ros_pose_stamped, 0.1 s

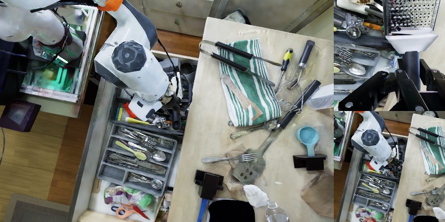R 535 -231 67, 34 -17 -92, 92 25 29, 26. Camera 517 -305 750, -2 11 -99, 98 18 0
pose: {position: {x: 0.5353, y: -0.2305, z: 0.0674}, orientation: {x: 0.609, y: 0.769, z: 0.041, w: 0.190}}
gripper: {position: 0.0262}

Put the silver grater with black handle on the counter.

pose: {position: {x: 0.5890, y: -0.2222, z: 0.0709}, orientation: {x: 0.593, y: 0.784, z: 0.017, w: 0.186}}
gripper: {position: 0.0002}
